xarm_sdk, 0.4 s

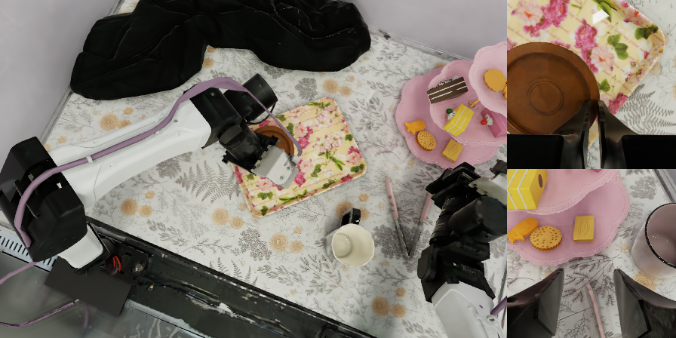R 413 -345 120, 90 -26 -36, -28 -96 1, 49. L 297 52 84, -13 -54 -83, -97 22 1, 6. Camera 153 2 765, 19 8 -98, 36 -93 0
right.set_servo_cartesian([413.2, -345.0, 120.2, 178.7, -68.8, -14.8])
right.set_gripper_position(487)
left.set_servo_cartesian([296.8, 52.4, 84.2, 179.4, -34.0, -102.6])
left.set_gripper_position(63)

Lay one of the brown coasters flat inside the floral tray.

right.set_servo_cartesian([413.1, -345.0, 120.0, 178.7, -68.8, -14.8])
right.set_gripper_position(491)
left.set_servo_cartesian([293.9, 51.1, 65.7, 179.7, -34.0, -102.5])
left.set_gripper_position(0)
